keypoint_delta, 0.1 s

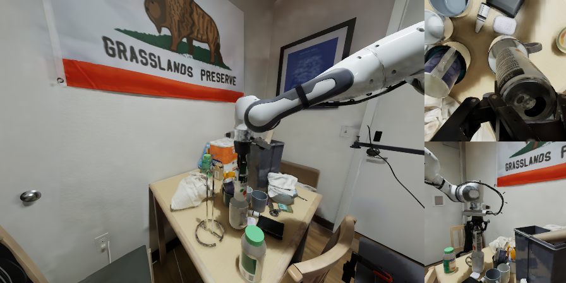R 134 272 518, 0 100 -1, -12 -1 -99, 50. Camera 533, 0 21 98, 100 -1 0

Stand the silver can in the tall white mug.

R499529502498499496499499505
